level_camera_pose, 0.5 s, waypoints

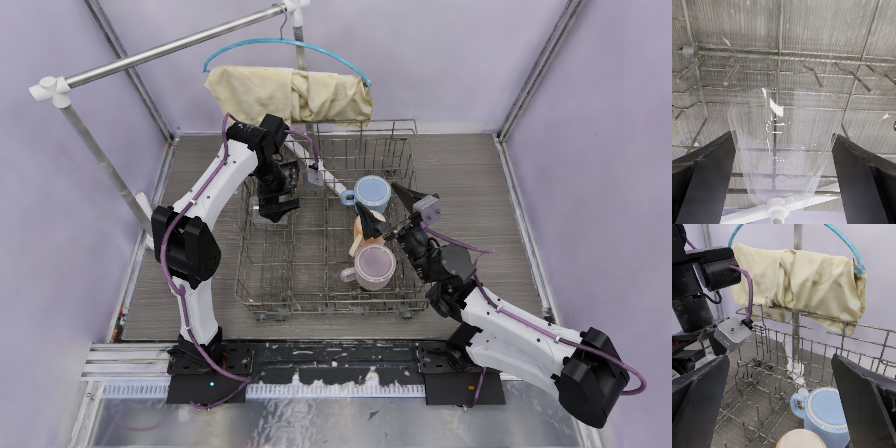R 84 634 430, -50 -36 79, 84 0 54, 88. L -156 794 515, 29 96 0, 8 -2 -100, 78. Camera 970, -1 87 50, 100 1 0
R521659357450464579584500554088 L461699379529596500508498400078

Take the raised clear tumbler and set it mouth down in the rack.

R521659357450464579585500553088 L469688375536593506542490410063
